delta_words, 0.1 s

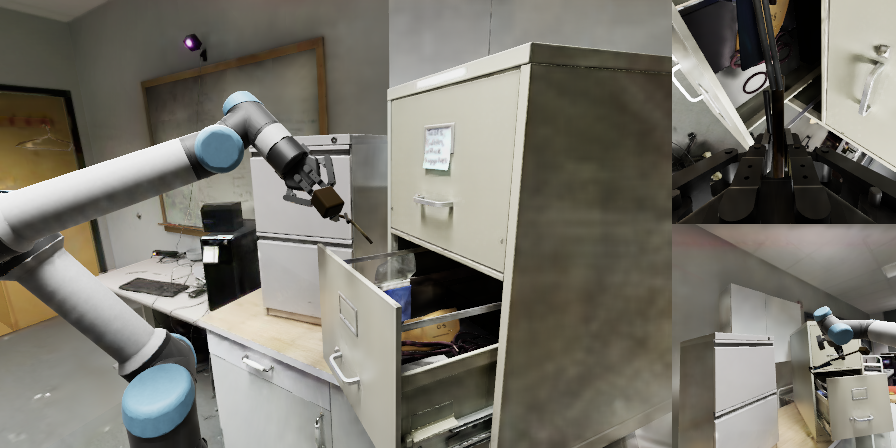R -14 114 663, 65 69 -33, 75 -66 9, 10. Camera 650, -1 23 97, 100 4 0

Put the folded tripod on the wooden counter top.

R left 23 down 35 away 80 tipaway 6 ccw 3 tipleft 2 close 10
